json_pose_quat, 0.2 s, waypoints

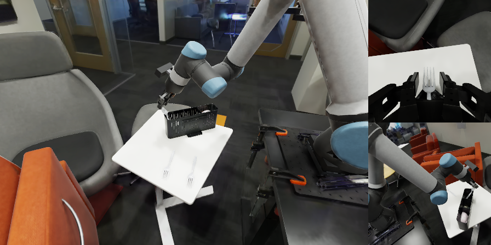R 621 -199 158, 47 -14 -87, -33 -94 -3, 34. Camera 411 476 593, 13 -78 -61, -98 -18 2
{"arm": {"position": [0.621, -0.199, 0.158], "rotation": [0.030, 0.954, -0.164, 0.251], "gripper": 0.034}}

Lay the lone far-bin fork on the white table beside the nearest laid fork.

{"arm": {"position": [0.628, -0.201, 0.144], "rotation": [0.024, 0.955, -0.159, 0.250], "gripper": 0.031}}
